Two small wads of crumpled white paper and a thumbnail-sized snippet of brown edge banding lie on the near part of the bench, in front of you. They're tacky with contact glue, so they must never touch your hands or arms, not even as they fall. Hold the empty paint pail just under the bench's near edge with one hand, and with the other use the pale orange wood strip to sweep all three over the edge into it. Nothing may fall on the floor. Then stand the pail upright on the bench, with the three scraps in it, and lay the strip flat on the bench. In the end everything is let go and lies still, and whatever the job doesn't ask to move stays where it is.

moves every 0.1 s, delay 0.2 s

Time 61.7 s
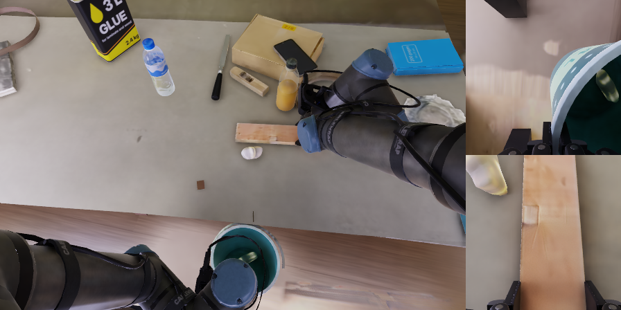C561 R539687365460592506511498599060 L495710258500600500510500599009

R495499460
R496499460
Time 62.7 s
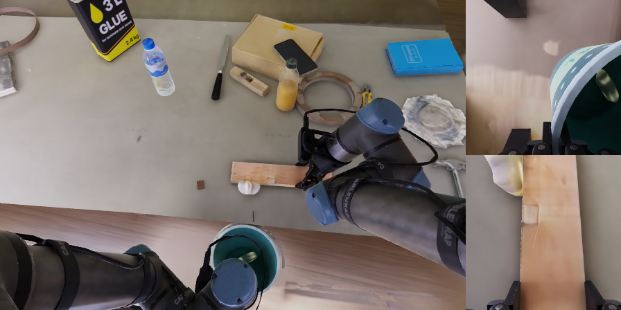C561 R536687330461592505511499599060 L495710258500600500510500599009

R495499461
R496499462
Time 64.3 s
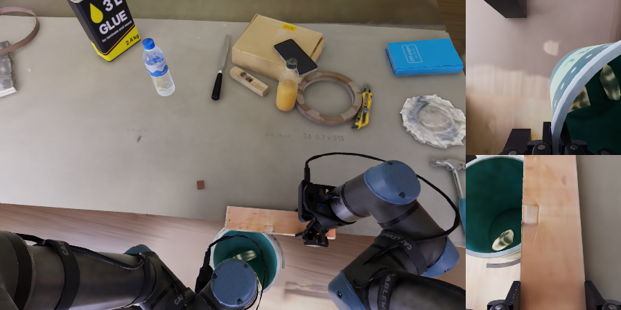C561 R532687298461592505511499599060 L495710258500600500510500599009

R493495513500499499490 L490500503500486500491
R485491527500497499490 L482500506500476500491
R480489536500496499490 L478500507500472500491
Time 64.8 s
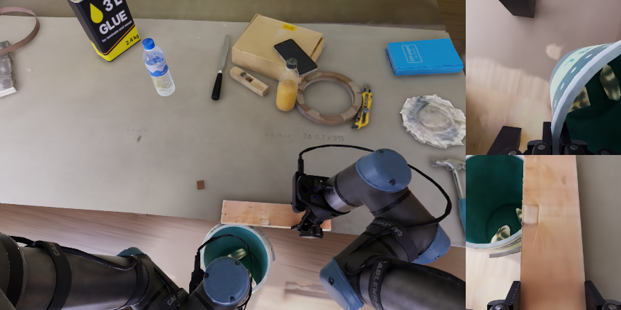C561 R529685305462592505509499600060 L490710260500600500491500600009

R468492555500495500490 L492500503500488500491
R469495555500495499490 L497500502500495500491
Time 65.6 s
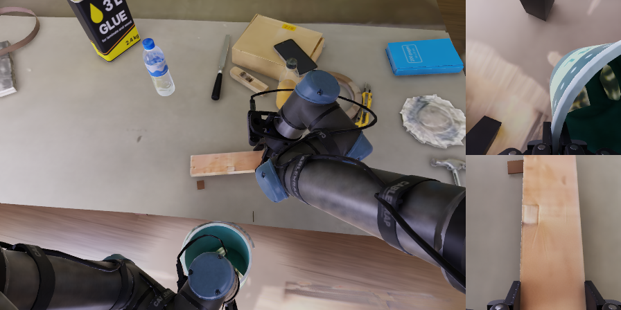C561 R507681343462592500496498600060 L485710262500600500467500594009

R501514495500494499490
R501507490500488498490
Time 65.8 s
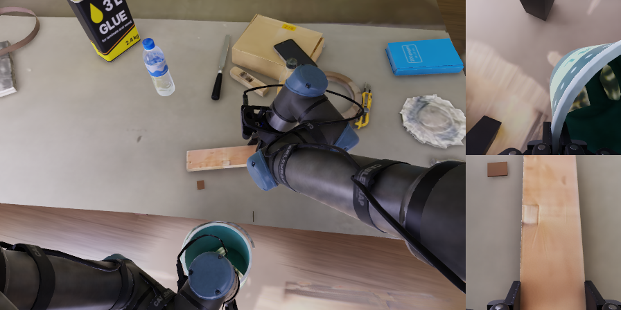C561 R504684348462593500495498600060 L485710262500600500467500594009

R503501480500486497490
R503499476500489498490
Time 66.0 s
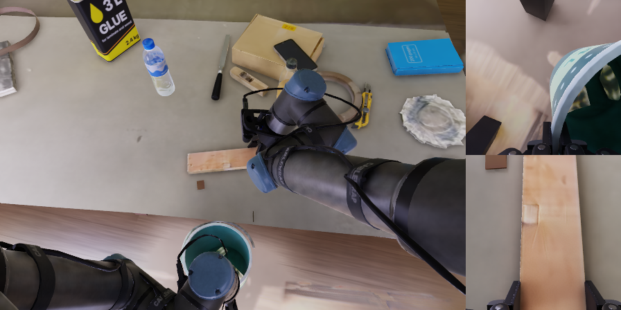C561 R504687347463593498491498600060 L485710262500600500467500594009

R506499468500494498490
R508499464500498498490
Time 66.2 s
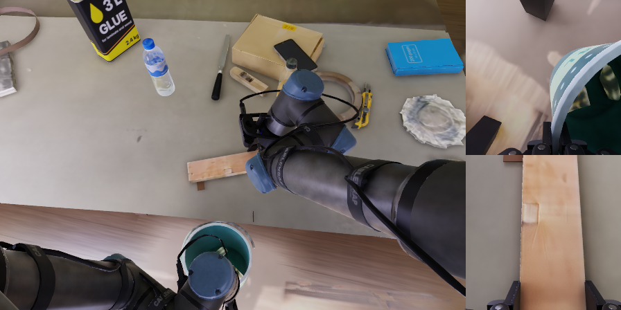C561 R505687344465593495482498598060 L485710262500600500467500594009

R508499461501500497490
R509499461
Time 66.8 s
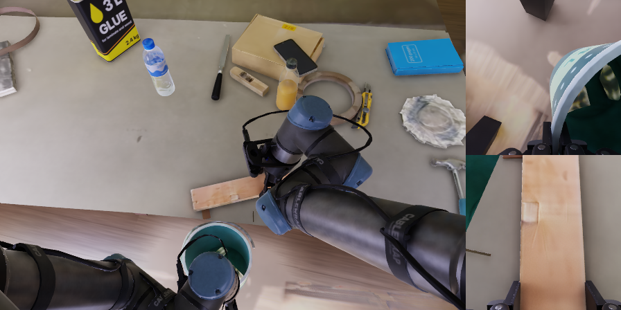C561 R509687325469595495479498598060 L485710262500600500467500594009

R505500475500500498490
R505500478
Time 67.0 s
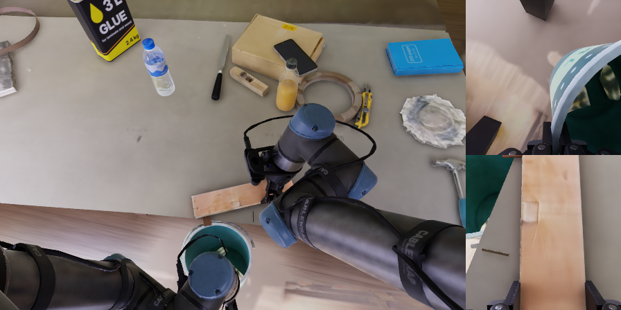C561 R510687320470595495479498598060 L485710262500600500467500594009

R503499486
R502499494
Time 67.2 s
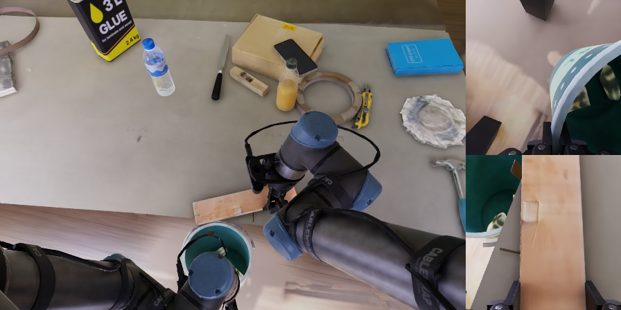C561 R511687315471595495479499598060 L485710262500600500467500594009

hold
hold
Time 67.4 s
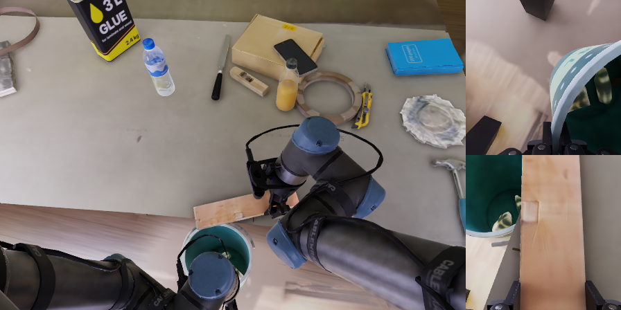C561 R511687313471596495479499598060 L485710262500600500467500594009

hold
R505497500 L505501491
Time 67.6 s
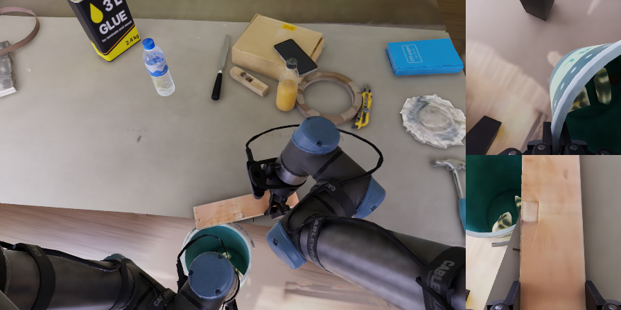C561 R511687313471596495479499598060 L485710262500600500467500594009

R510495500500501499490 L510501483
R521491501500503500490 L519502468
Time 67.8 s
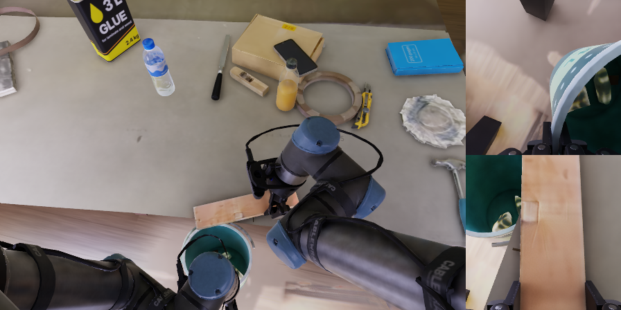C561 R511687313471596495479499598060 L485710261500600500467500594009

R527488502500504500490 L524502461
R537487502500505500490 L524487460
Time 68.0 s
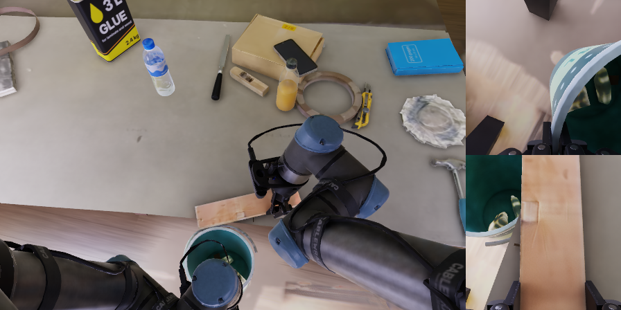C561 R513686313471596495480499598060 L487711257500600500467500594009

R541489502500506500490 L520470468
R546494503499506500490 L511444483
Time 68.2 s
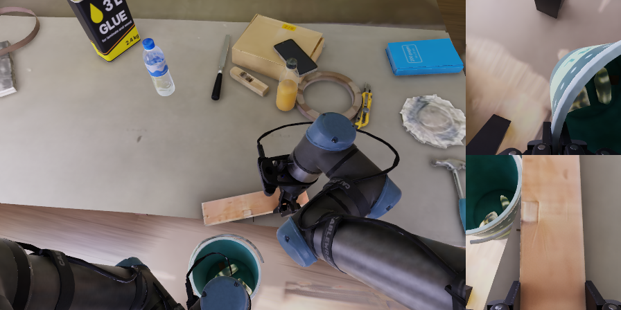C561 R519683314471596496482499598060 L492711250499600499467500594009

R547497503499506501490 L505432493
R547499503499506500490 L501422502
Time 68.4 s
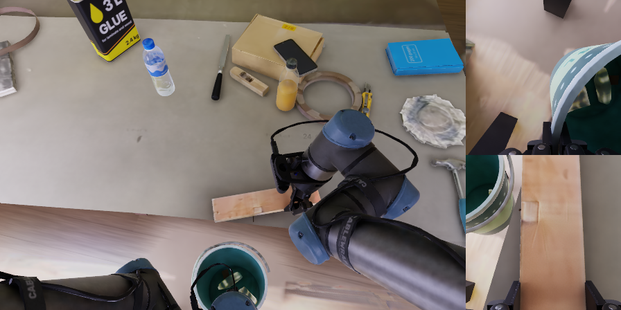C561 R526682314471596497486499599060 L495704244499600499467500594009

R547500502500507501490 L501423502
R546501503500507500490 L499423503
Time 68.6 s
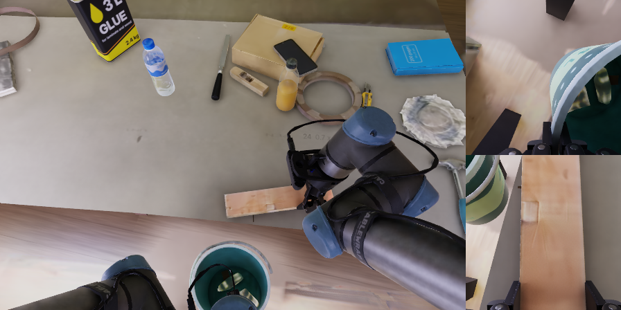C561 R535681315471596498490499599060 L495691243499600499467500594009

R547501503500507501490 L498423504
R541503503499506500490 L497423507
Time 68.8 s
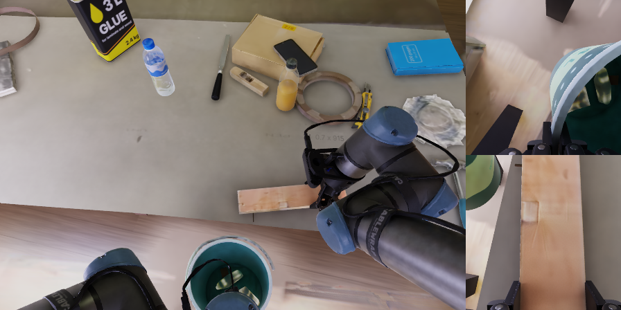C561 R543681315470595499494499600060 L495677243499600499467500594009

R536507501499505500490 L497424508
R520513500 L496425512
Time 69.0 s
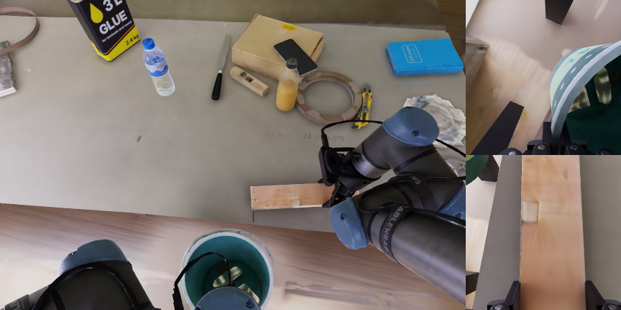C561 R552681316470595500499499600060 L495663244499600500467500594009

R509516500 L495426516
R500515499 L491443536
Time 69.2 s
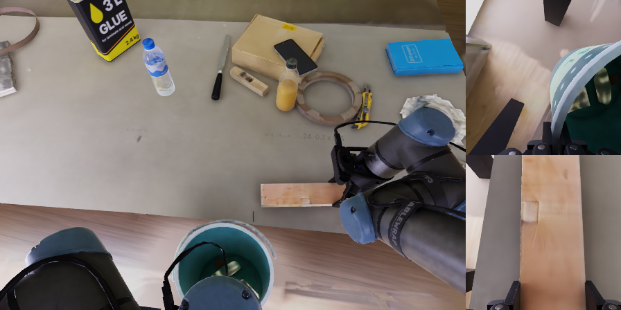C561 R558683316470595500502500600060 L494650246499600500467500594009

R500511499 L488459552
R500506499 L486483567
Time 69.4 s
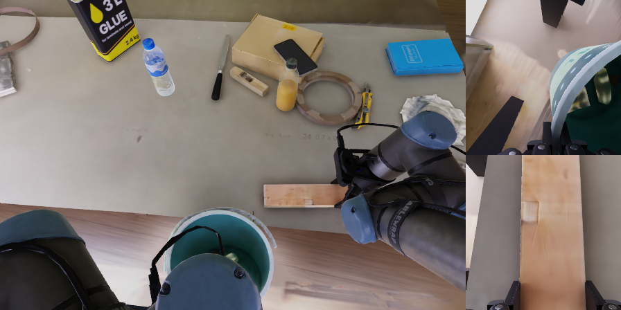C561 R559685316470595501502500600060 L493637249499600500467500594009

R500503500 L486494570
R501501499 L486503573
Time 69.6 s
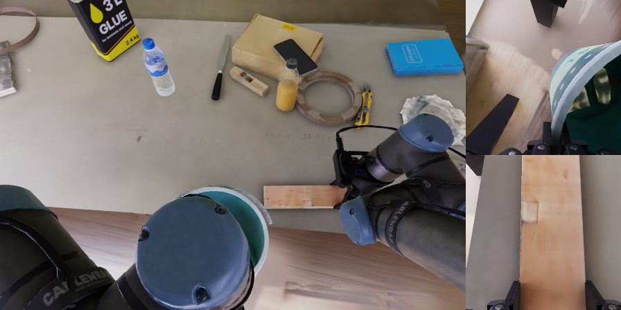C561 R559687316470595501502500600060 L491630260500600500467500594009

R501501499 L486502573
L486502573
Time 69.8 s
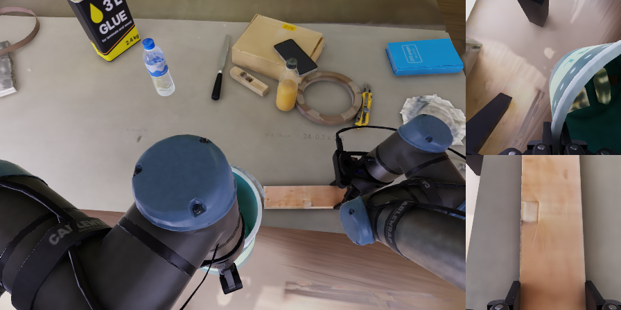C561 R559687316470595501502500600060 L489630272499600500467500594009

L485503573
L486505568
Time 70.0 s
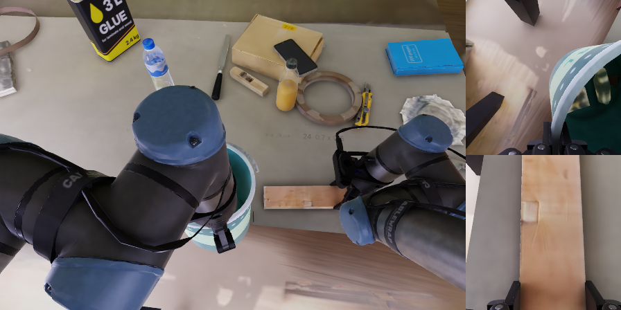C561 R559687316470595501502500600060 L486630286500600500467500594009

L487508564
L492517540
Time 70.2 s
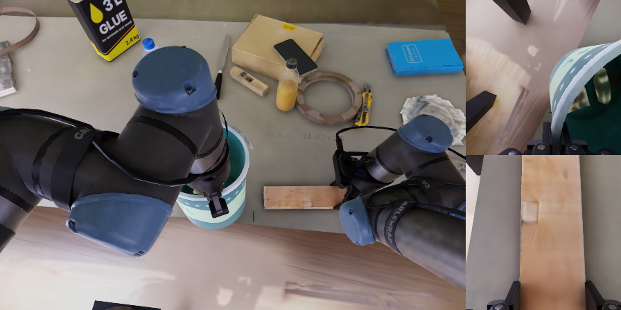C561 R559687316470595500502500600060 L484631299500600500467500594009

L496524521
L499523503
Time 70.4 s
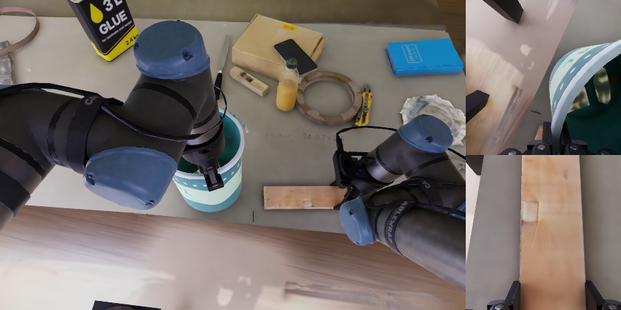C561 R559687316470595500502500600060 L481633310500600500467500594009

L499516502
L499507500
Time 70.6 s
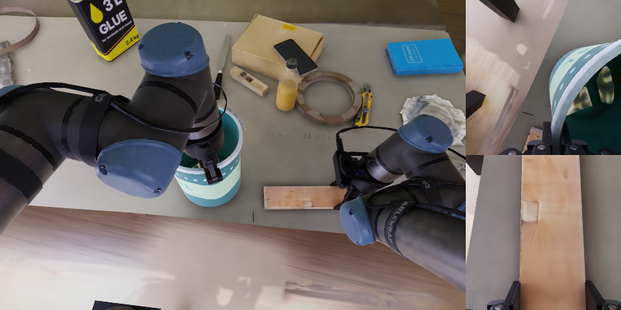C561 R559687316470595500502500600060 L481637312500600500467500594009

L499503500
hold
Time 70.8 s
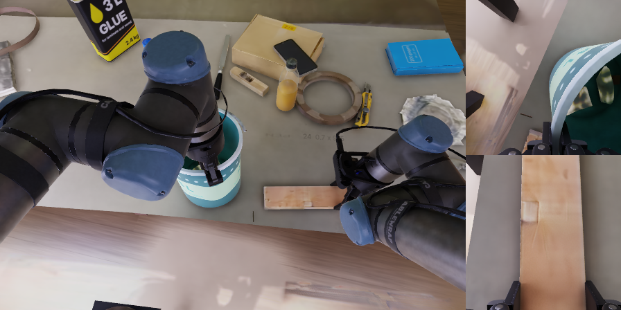C561 R559687316470595500502500600060 L481640313500600500467500594009

hold
hold
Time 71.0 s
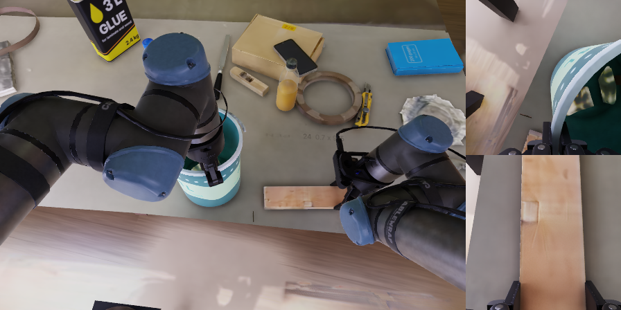C561 R559687316470595500502500600060 L481640313500600500467500594009

hold
R499500500500500500527 L500500500500500500540
R499500500500500500527 L500500500500500500540
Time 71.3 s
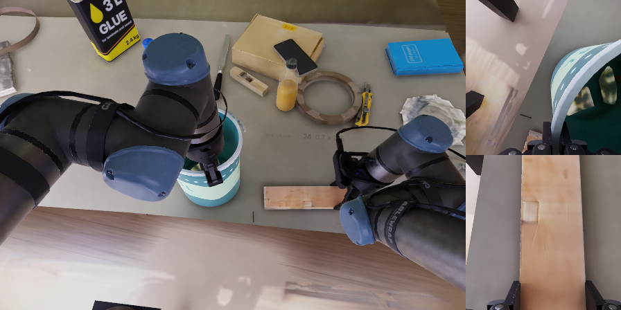C561 R559687316470595500502500600060 L481640313500600500467500594009

R500500500500500500527 L500500500500500500540
R500500500500500500520 L500500500500500500540
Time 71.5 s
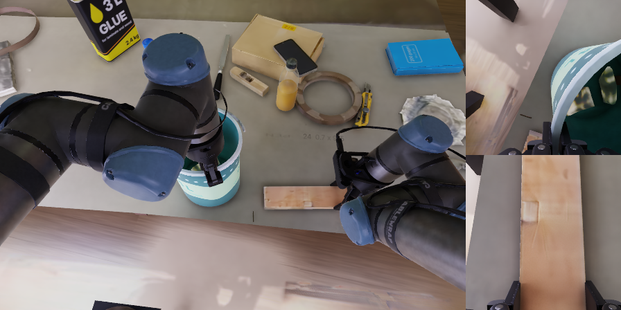C561 R559687316470595500502500600063 L481640313500600500467500594014

R500490500500500500506 L500490500500500500540
R500481500 L500481500500500500540
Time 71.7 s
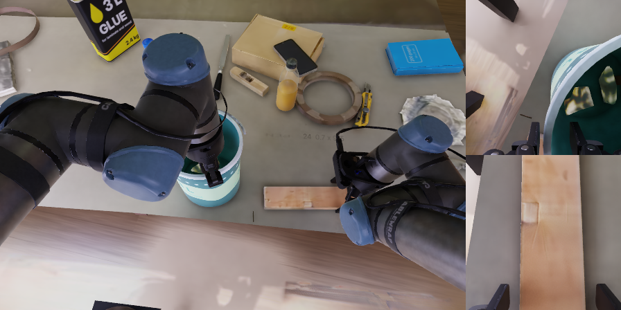C561 R559687316470595500502500600084 L481640313500600500467500594037

R499461501 L500462500500500500533
R499451502 L500451500500500500521
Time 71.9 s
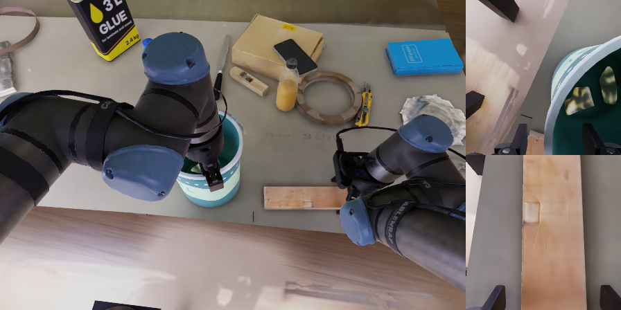C561 R559686316470595500502501600087 L481638312500600499467500594060

R499442502 L501442501501500500510
R500443502 L501443501
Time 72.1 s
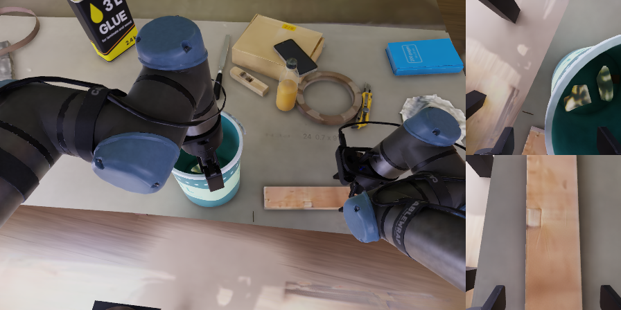C561 R559679316470595500502501600087 L481632312500600499467501594083

R500453501 L501455501
R500464501 L500466500
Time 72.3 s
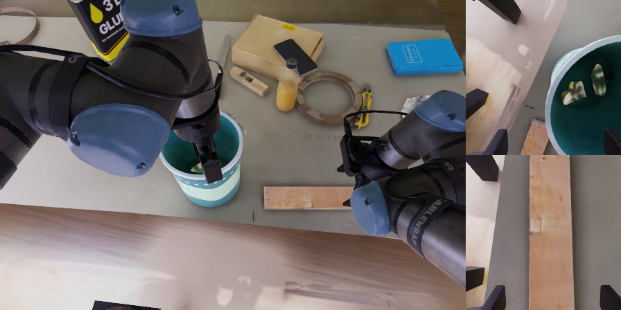C561 R559669316470595500502501600087 L481621313499600500467500594087

R500482501 L500483500
R500491501 L500492500
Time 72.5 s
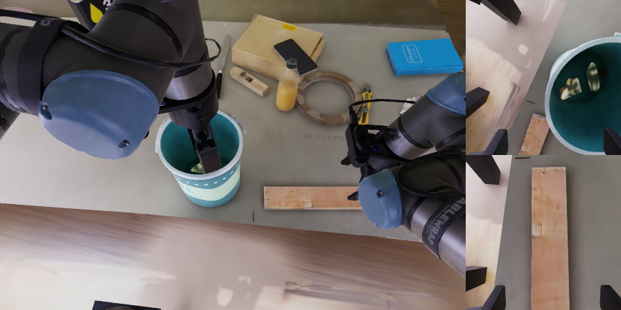C561 R559661316470595500502501600087 L481613313499600500467500594087

hold
hold
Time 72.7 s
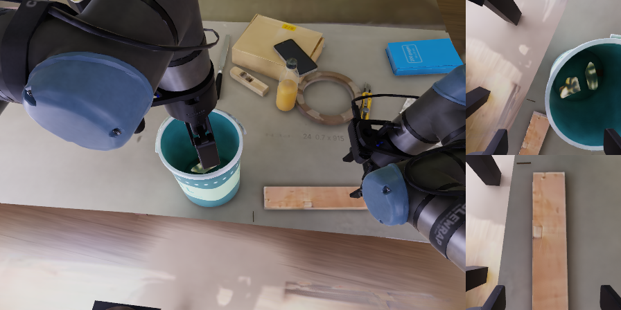C561 R559658316470595500502501600087 L481610313499600500467500594087

hold
hold
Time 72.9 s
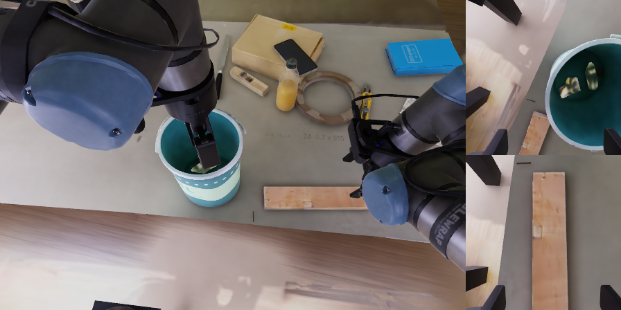C561 R559658316470595500502501600087 L481610313499600500467500594087

hold
hold
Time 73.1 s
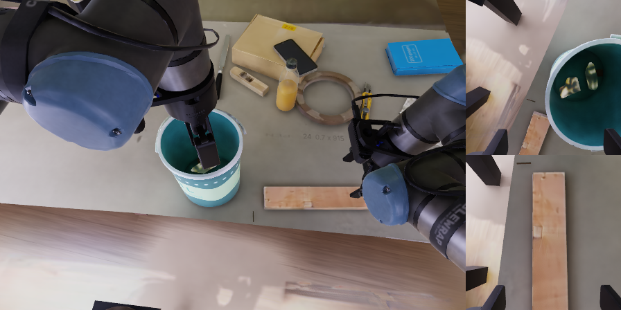C561 R559658316470595500502500600087 L481610313499600500467500594087

hold
hold
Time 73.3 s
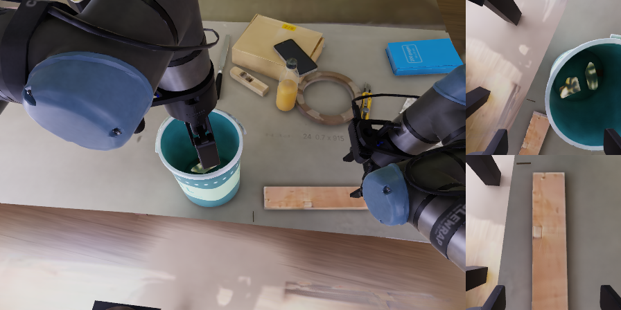C561 R559658316470595500502500600087 L481610313500600500467500594087

hold
hold
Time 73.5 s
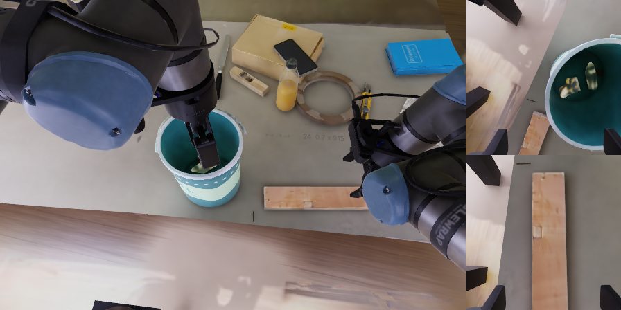C561 R559658316470595500502500600087 L481610313500600500467500594087

hold
hold
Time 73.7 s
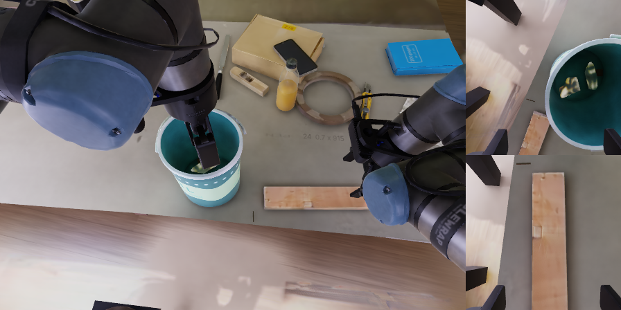C561 R559658316470595500502500600087 L481610313500600500467500594087

done
